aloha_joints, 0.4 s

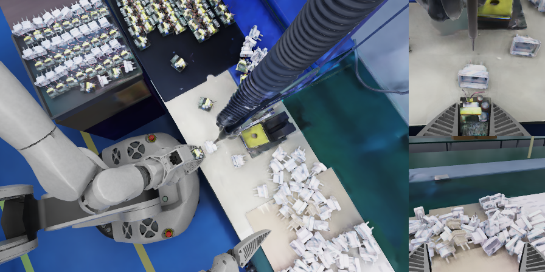R joints -68 1 0 -102 0 -54 -1, 511 -228 133, 90 -1 -44, -1 -100 0, 119. L joints -13 15 135 -96 -159 -25 53, 369 82 17, 54 15 -83, 28 -96 0, 38. Base. Camera 387 35 710, 3 15 -99, 98 -21 0
[-0.226, 0.262, 2.349, -1.681, -2.776, -0.428, 0.929, 0.31, -1.194, 0.009, -0.006, -1.775, -0.001, -0.941, -0.019, 0.99, 0.000, 0.000, 0.000]

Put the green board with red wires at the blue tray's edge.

[-0.246, 0.271, 2.345, -1.700, -2.780, -0.422, 0.935, 0.24, -1.194, 0.009, -0.006, -1.775, -0.001, -0.941, -0.019, 0.99, 0.000, 0.000, 0.000]
